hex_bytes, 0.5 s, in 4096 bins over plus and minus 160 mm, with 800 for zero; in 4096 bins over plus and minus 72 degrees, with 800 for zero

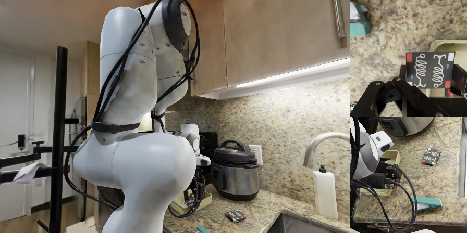R 61 344 644, -1 100 0, -59 -1 80, 64. Camera 404, 0 -6 100, 100 4 0

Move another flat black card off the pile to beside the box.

8027FF80080580180B4F7
